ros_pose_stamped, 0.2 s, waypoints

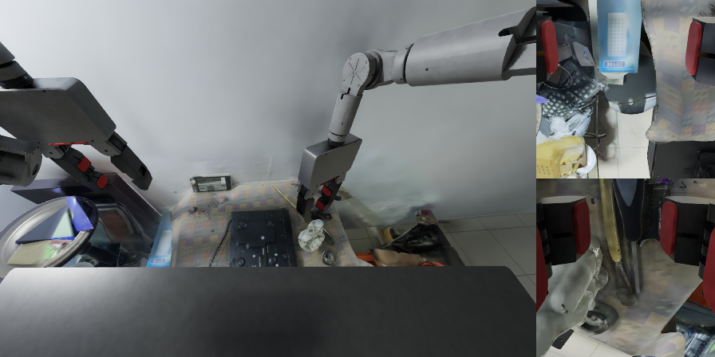R 444 -172 42, -18 2 -98, 51 -85 -11, 67. L 457 421 198, -2 -2 -100, 0 -100 2, 106. Base. Head 0 52. Camera 139 -1 637, 61 -1 -79, -1 -100 1
right_pose: {position: {x: 0.4438, y: -0.1721, z: 0.0423}, orientation: {x: -0.958, y: -0.270, z: 0.086, w: 0.034}}
right_gripper: {position: 0.0674}
left_pose: {position: {x: 0.4571, y: 0.4207, z: 0.1980}, orientation: {x: 1.000, y: 0.001, z: -0.008, w: 0.009}}
left_gripper: {position: 0.1060}
base: {forward: 0.0000, left: 0.0000, turn_left: 0.000}
head: {pan: 0.000, tilt: 0.906}

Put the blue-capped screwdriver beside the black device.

right_pose: {position: {x: 0.4458, y: -0.1721, z: 0.0343}, orientation: {x: -0.958, y: -0.271, z: 0.088, w: 0.032}}
right_gripper: {position: 0.0493}
left_pose: {position: {x: 0.4568, y: 0.4207, z: 0.1988}, orientation: {x: 1.000, y: 0.003, z: -0.007, w: 0.008}}
base: {forward: -0.0003, left: 0.0000, turn_left: 0.000}
